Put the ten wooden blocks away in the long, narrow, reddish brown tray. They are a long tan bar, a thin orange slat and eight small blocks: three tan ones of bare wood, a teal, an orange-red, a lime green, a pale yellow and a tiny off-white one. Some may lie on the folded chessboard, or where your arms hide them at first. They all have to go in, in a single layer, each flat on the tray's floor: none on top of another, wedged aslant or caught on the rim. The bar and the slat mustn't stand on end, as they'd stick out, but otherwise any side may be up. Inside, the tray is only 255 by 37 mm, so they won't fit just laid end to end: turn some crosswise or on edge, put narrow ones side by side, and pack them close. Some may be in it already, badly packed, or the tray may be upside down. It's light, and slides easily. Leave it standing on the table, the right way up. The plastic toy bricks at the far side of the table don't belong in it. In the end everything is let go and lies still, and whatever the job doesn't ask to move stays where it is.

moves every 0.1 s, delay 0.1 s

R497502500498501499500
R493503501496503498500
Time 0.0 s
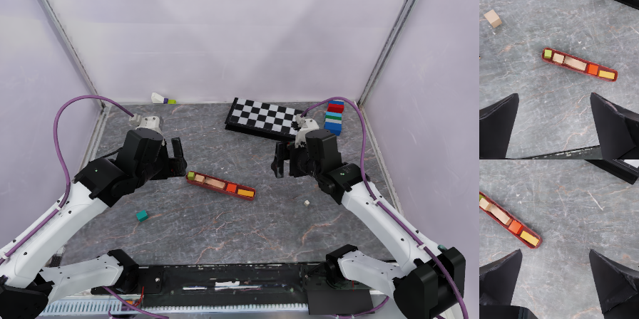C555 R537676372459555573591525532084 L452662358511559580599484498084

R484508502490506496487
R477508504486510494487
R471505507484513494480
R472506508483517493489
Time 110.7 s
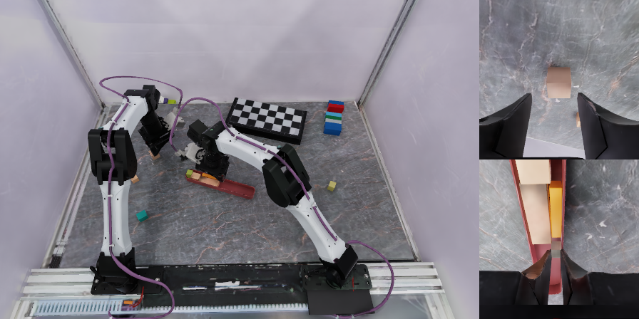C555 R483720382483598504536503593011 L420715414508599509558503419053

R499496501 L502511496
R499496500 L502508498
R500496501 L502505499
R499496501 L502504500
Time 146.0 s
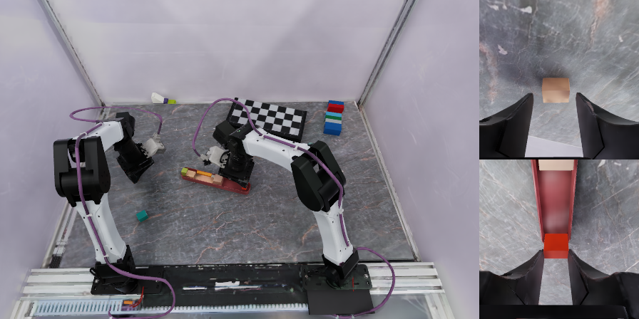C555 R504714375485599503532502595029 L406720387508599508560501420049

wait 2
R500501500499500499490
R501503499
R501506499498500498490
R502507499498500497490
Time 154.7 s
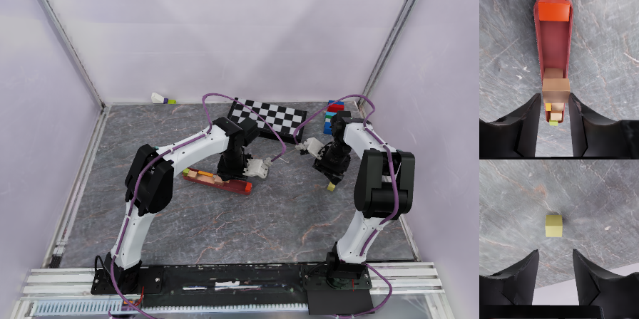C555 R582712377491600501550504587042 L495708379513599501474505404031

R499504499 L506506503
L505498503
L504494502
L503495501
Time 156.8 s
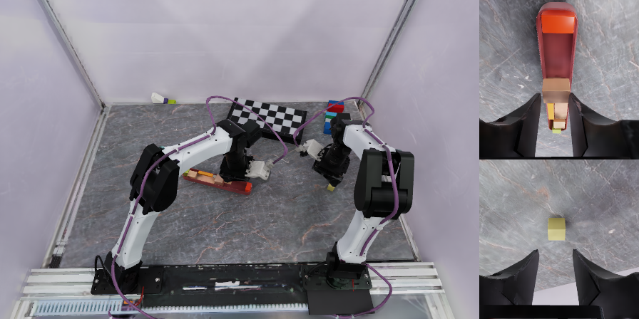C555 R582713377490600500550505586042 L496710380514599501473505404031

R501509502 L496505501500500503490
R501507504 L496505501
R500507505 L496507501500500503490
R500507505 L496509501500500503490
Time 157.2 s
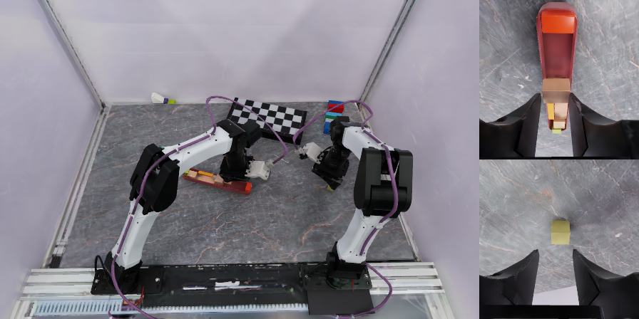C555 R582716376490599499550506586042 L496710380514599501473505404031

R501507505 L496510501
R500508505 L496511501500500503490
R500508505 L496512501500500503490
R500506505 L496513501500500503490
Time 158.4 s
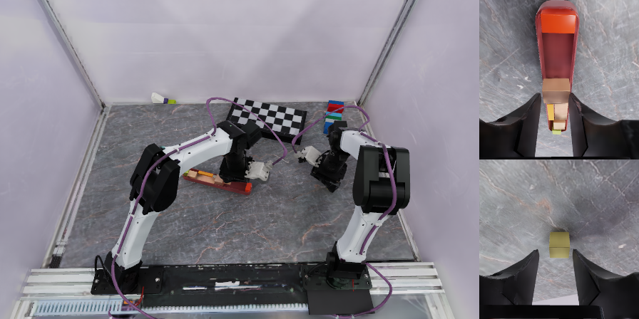C555 R582721376490600499550506586042 L496711380513599502473505404031

R500500504 L499506500
R500500503 L499506499
R500500502 L499504499
hold
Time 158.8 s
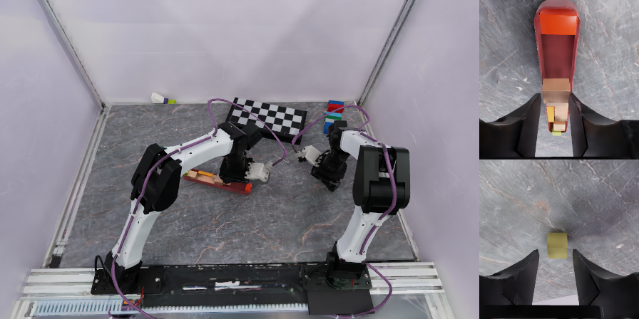C555 R582721377490600500550505586042 L495713380511599501473504404031

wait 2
L500500500
L499502499499500501490
L499505499
L499508499498500502490
L499509498
L499508498
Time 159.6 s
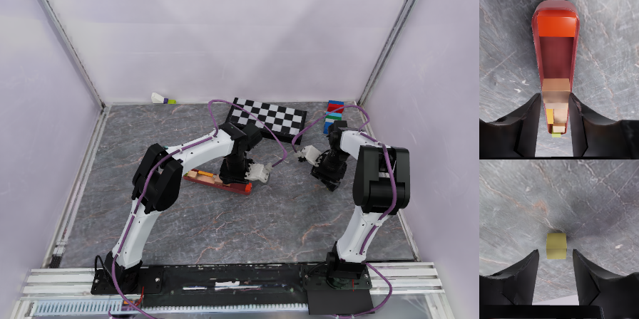C555 R582721377490600501550504586042 L495714380510599500473503404031

L499504499
hold
L498501502499500500490
L496500503
L495500504
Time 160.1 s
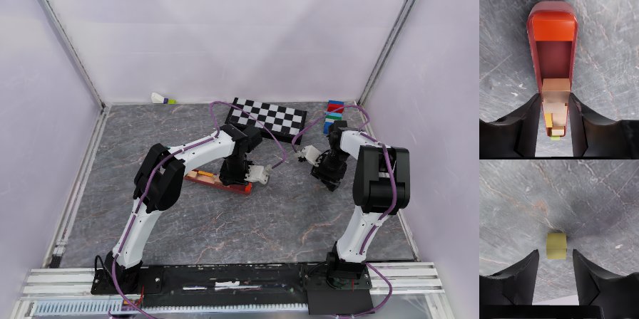C555 R582721377490600501550504586042 L495716380509600499472502404031

L494500504
L495500502
L496500502
L495500502
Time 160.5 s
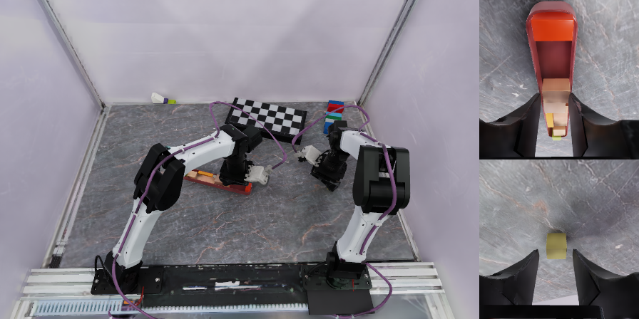C555 R582721377490600501550504586042 L495716380509600499471502404031

L496500502
L496500502
L496500502
L497500501
hold
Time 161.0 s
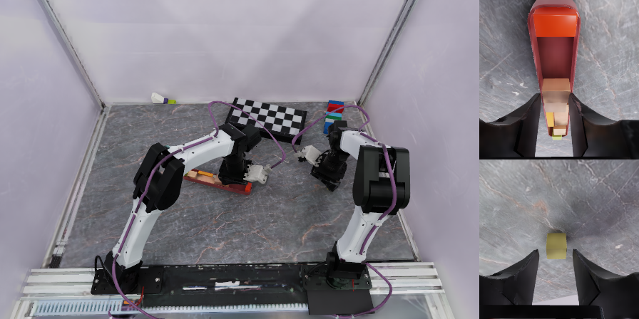C555 R582721377490600501550504586042 L494716381509600499472502404031

hold
hold
hold
R500500500500500500471 L501500499499500500514
R500500500500500500471 L501500499499500500510
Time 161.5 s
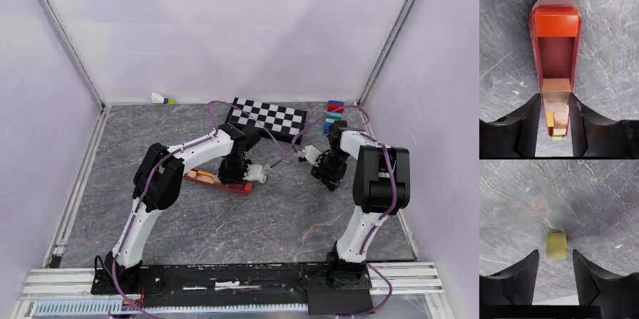C555 R582721377490600501550504586039 L494716381509600499472502404031

R500500500500500500478 L501500499499500500508
R500500500500500500490
R500500500500500500490
R500500500500500500490 L501498501
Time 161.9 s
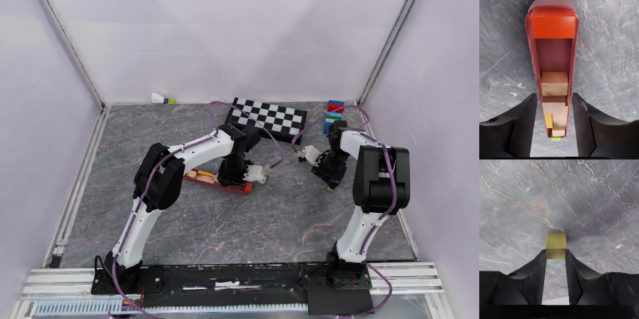C555 R582721377490600501550504586023 L494717380509600498472500404040

L502497502
R500498501 L503490504503500498500
R500497501501500500490 L504482505504500497500
R500495502502500500490 L505476505506500495500
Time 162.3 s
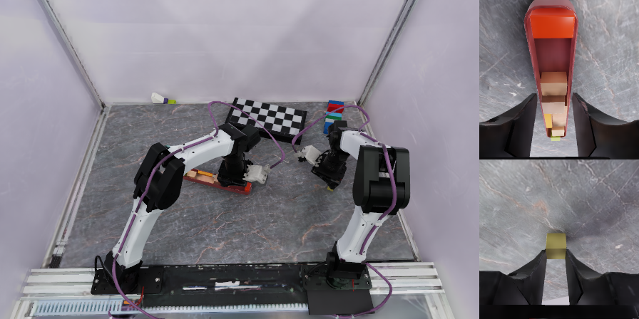C555 R582721377490600501550504586023 L494716380509600498472500404040

R500494502 L505468506507500494500
R500492503503500500490 L504467505507499494500
R500491503504500500490 L503466505507498494500
R499489503504500500490 L496466502507492495500
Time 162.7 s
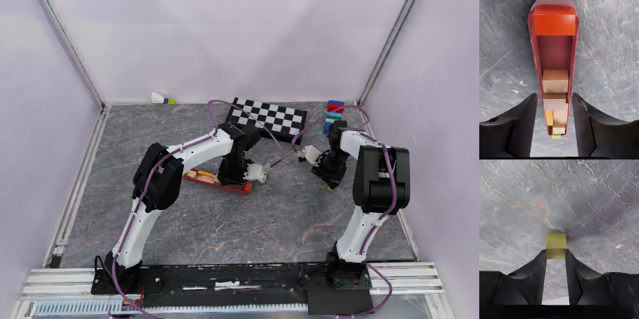C555 R582721377490600501550504586023 L494714381511599499472502404040

R498488504504500500490 L489467499506487496500
R497486505505500500490 L480470495505479497500
R496485505505500500490 L472473492504474499500
R491482505505500500490 L468479490503471501500
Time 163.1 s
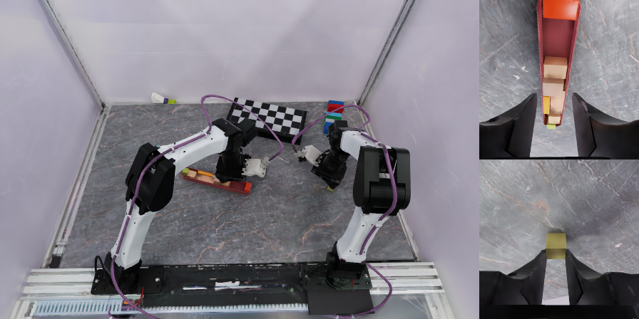C555 R582720377490600502550503586023 L490708379513599503484505401040

R486480505505499500490 L468482490503469502500
R481479504505499500490 L467485490503469502500
R480477504505500500490 L467485489503468502500
R477477504504500500490 L466485490503468502504
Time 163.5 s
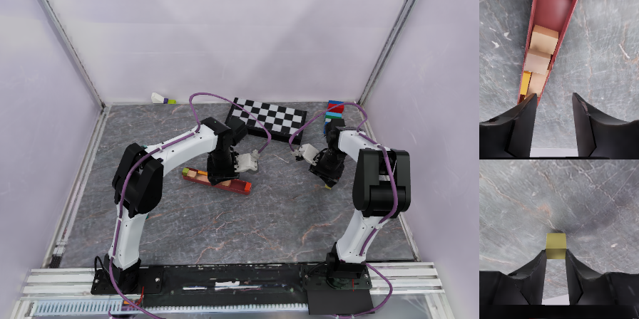C555 R579718378490599504548502588023 L482706376509599504507503400040

R474478503503501500490 L467485491504468501500
R470478504503500500490 L468487490503468501500
R469476506503500500490 L468488489503468502500
R469474508504501500490 L469490490503468502500
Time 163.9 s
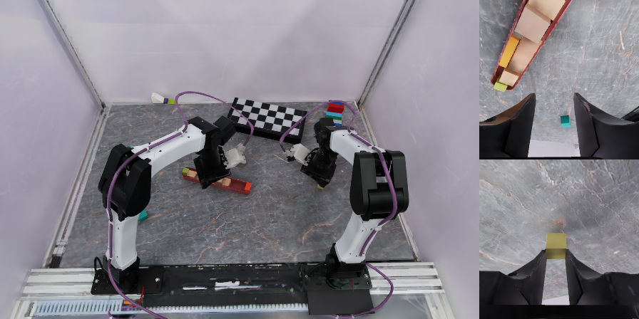C555 R571716376490599502546503589023 L472704373506600505535502406044

R469474508504501500490 L468491489503468502500
R468476506504502500490 L467492488503468502500
R468478505503501500490 L467492488503469502500
R468480504 L468492489503469502500
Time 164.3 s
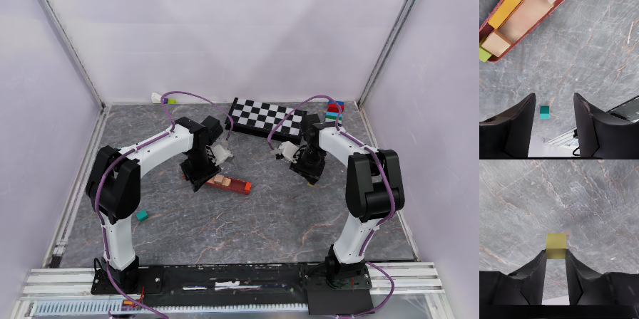C555 R561713377490599502544502590023 L463703369503600504559502420044

R468481505502501500490 L468493489503469502500
R468483505 L468495489502469502505
R467486504 L468496488502469502505
R467489504500501500490 L468497488502469502505
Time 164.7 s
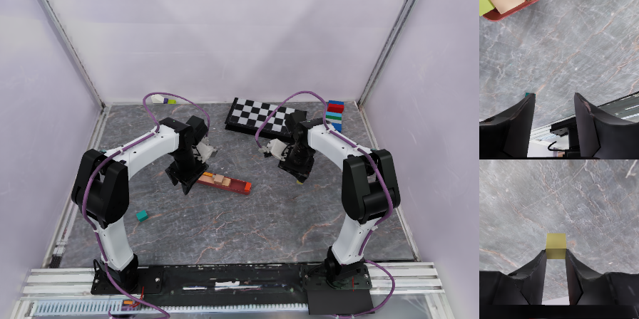C555 R551709377489599504542501591023 L454702365501600503579501439046

R467491502 L469497487502469502500
R467491503500501499490 L469498487502470502500
R467491503500501500490 L470499488502470502500
R461491503500501500490 L470500487501470502500
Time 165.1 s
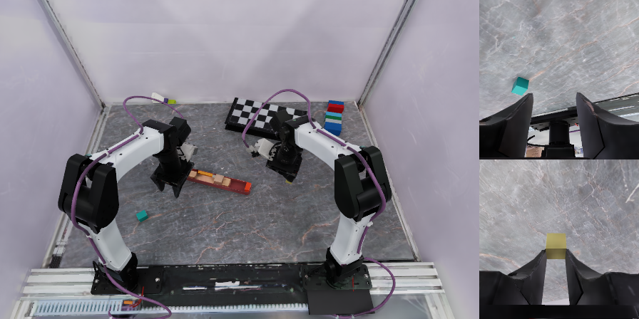C555 R541708376489599502540503592023 L444702361499600501593502464050

R456491503500500500490 L471501488501470502500
R466492503 L479501491502478502500
R464493502 L482501492502481501500
R464494501500501499490 L485501492503483501500
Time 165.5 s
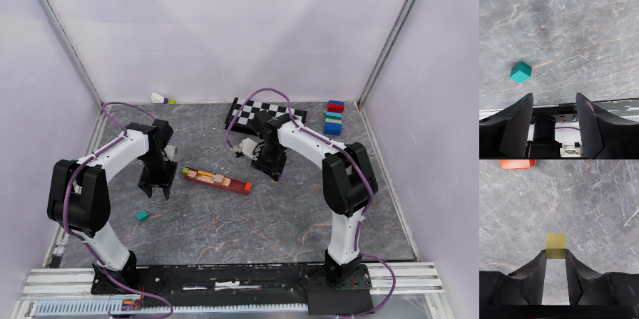C555 R530707376489599501537503593023 L436703357498600499599502489050

R456494503500501500490 L482502491503482501500
R461495502 L485501494503485501500
R462497501500500500490 L486501495503485501500
R463498501 L486503495503484501500
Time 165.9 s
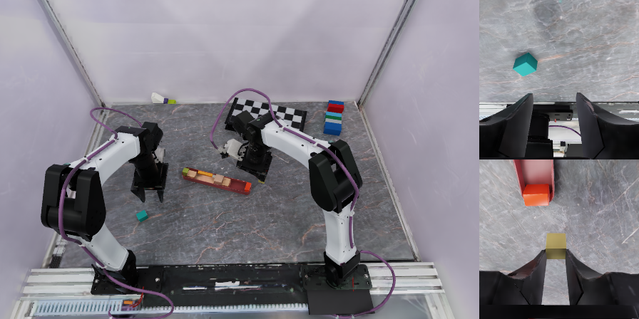C555 R518707376489599500535504594023 L431703354497600497600503503050

R455499502500500500490 L483504493502482501500
R463499500 L486503494503485501500
R467503499499500500490 L484503494503482500500
R473504500 L483505493503481500500
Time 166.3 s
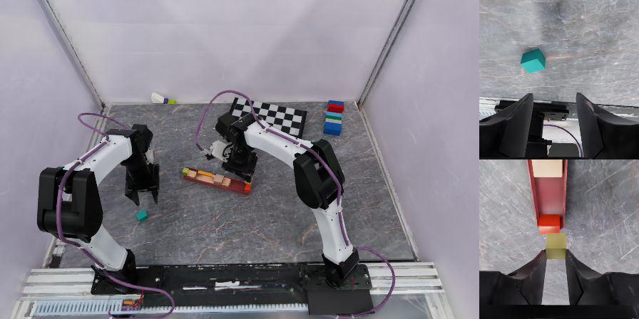C555 R507709376489599499532505595023 L426704352498600496598503517050

R477503502 L484505493503482500500
R483503501 L483506493503482501500
R489501499 L485506494503483501500
R492498502 L485507494503483501500
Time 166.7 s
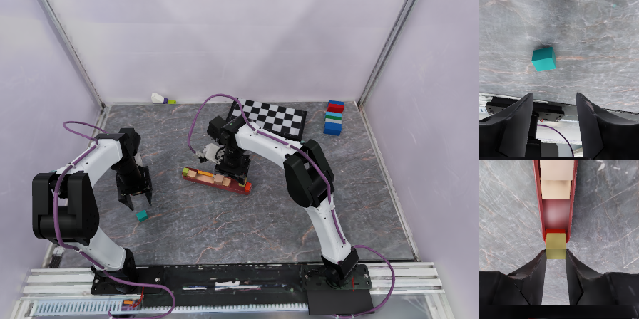C555 R502712375490599497533506594023 L421706348499600495594503535050

R493498503 L489505496503487501500
R493498503 L492506497503490501500
R493498503 L494507498503492501500
R493498503 L494508497503492501500
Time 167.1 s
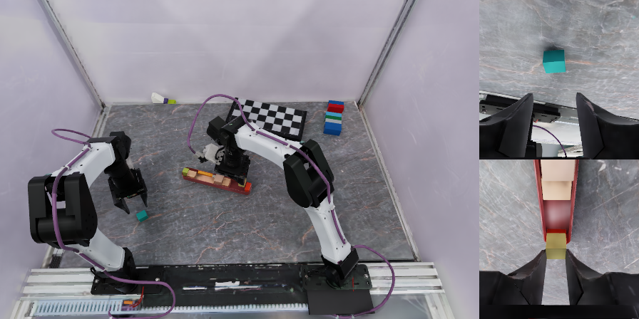C555 R502712375490599497533506594023 L418707347500600494590502544050

R493498503 L493508497502491501500
R493497503 L495506498503493502500
R494497502 L497507499503495502500
R496497501 L498508499503497502500
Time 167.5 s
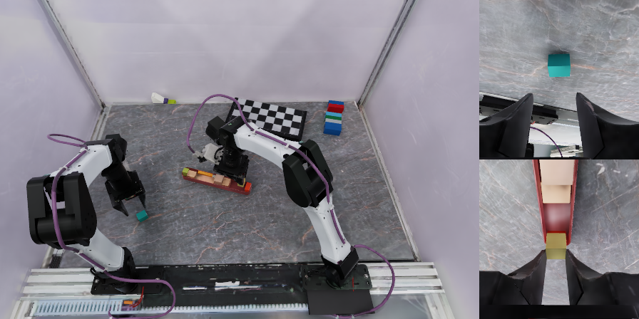C555 R501712375490599498534506594023 L417709346501600494587502550050

R499499501 L498507499503497502500
L498505499502497502500
R500499502 L498504499502497502500
L498503498502498502500
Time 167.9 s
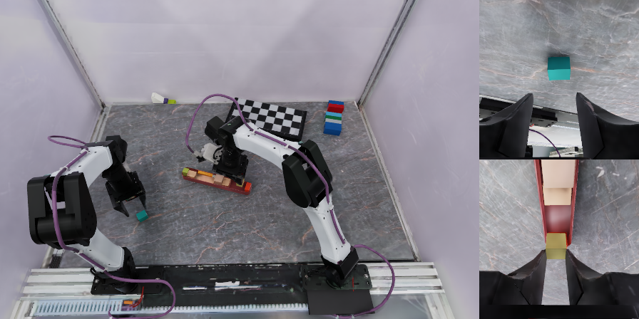C555 R500712375490599498534506594023 L417710346501600495587502550050

L498503498502498502500
L498503498502498502500
L498502498502498502500
hold
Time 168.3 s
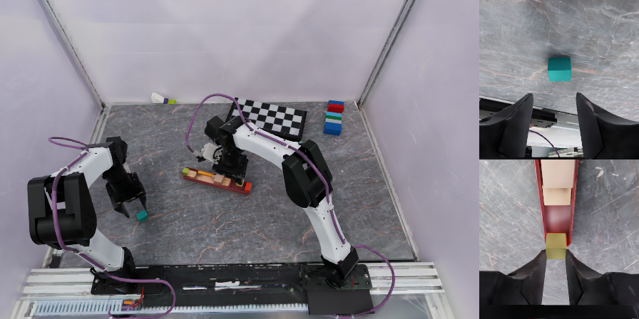C555 R500712375489599498534505594023 L417711345501600495586502551050

L498499502
hold
hold
hold
